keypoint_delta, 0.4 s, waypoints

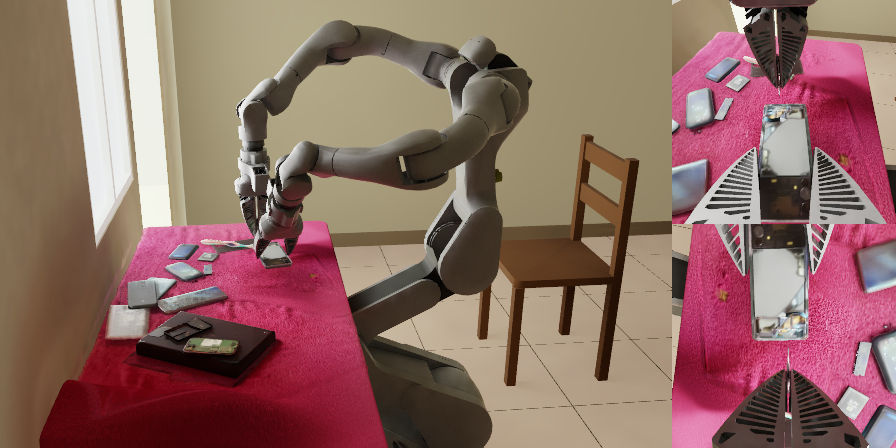R -217 717 1888, 0 100 0, -95 0 -31, 3. L -162 716 1756, -20 78 59, 95 1 32, 70. Camera 808, 0 34 94, 100 0 0

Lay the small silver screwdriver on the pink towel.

R499498499495501499503500502 L498497500460500487537501512
